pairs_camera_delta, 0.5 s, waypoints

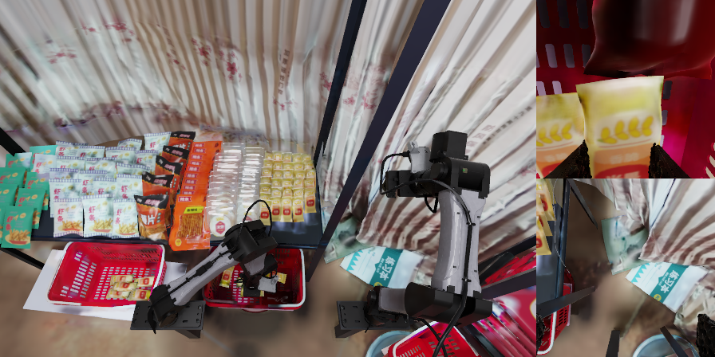R 365 22 796, -4 11 99, 100 1 3, 94. L -63 460 1203, -1 62 78, -4 78 -62, 35. Camera 1415, 2 -56 -83

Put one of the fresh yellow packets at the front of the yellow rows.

R: position x=+0 y=+0 z=+0 rotation rx=+0.0 ry=+0.0 rz=+0.0 grip=+1 | L: position x=+85 y=-102 z=-164 rotation rx=+1.9 ry=-11.3 rz=-11.2 grip=-3
